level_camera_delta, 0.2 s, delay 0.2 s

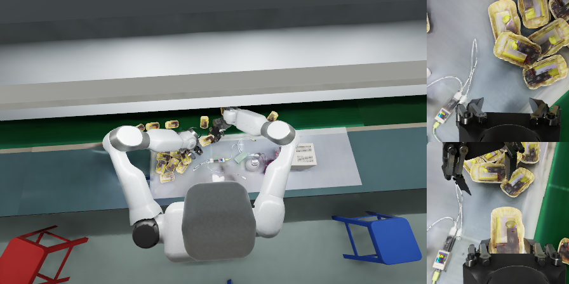R -35 1283 449, -42 89 -17, -38 0 93, 58. L -125 1274 378, 6 99 8, -71 -1 70, 82. Camera 1374, -1 95 32, 100 1 0

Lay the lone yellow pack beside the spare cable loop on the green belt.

R538504525499535503482 L490498490501483500499
